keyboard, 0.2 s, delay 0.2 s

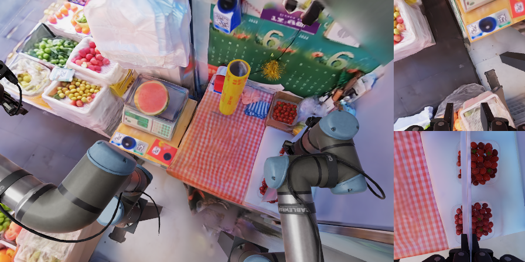R 357 793 177, 7 100 -3, 84 -7 -54, 4. L -644 725 346, 0 100 1, 73 0 -69, 33. Camera 1126, 0 94 34, 100 0 0

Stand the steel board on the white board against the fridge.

R> d48 f1 s12 k1 q4 l1 x4
